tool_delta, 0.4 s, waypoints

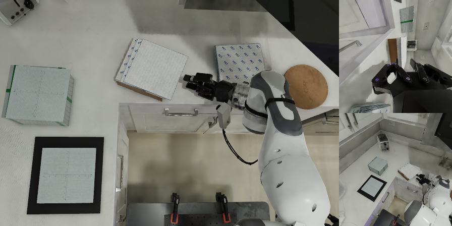R 123 897 329, -87 34 36, -29 -94 20, 46. Camera 990, 6 97 23, 100 -6 0

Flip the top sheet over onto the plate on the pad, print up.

R487502533494501491501
